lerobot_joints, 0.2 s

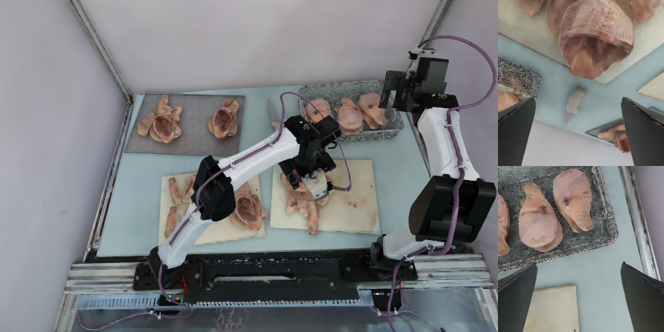R joints -12 85 79 -29 0 0, 419 -396 256, 80 -17 -57, -21 -98 0, 83. L joints -59 137 134 -77 -3 99, 301 -108 127, 15 -14 -98, -38 91 -19, 83. Camera -200 16 931, 53 4 -85, -2 -100 -6
{"right_j1.pos": -11.8, "right_j2.pos": 85.5, "right_j3.pos": 78.7, "right_j4.pos": -28.9, "right_j5.pos": 0.0, "right_j6.pos": -0.2, "right_grip.pos": 100, "left_j1.pos": -58.7, "left_j2.pos": 136.5, "left_j3.pos": 134.0, "left_j4.pos": -77.3, "left_j5.pos": -3.1, "left_j6.pos": 98.8, "left_grip.pos": 100}

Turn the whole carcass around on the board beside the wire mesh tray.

{"right_j1.pos": -11.8, "right_j2.pos": 85.5, "right_j3.pos": 78.7, "right_j4.pos": -28.9, "right_j5.pos": 0.0, "right_j6.pos": -0.2, "right_grip.pos": 100, "left_j1.pos": -60.7, "left_j2.pos": 141.5, "left_j3.pos": 136.4, "left_j4.pos": -82.6, "left_j5.pos": -3.6, "left_j6.pos": 101.9, "left_grip.pos": 100}
